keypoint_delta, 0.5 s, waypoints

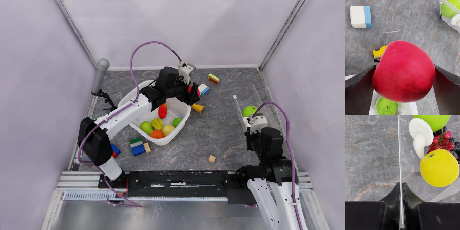R 331 706 284, 6 58 81, 98 -20 7, 2. L 74 618 465, 75 45 48, 62 -23 -76, 74. Camera 853, -3 87 50, 100 3 0

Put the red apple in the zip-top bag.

R492505499508497503499497503 L556519511496487455582467413
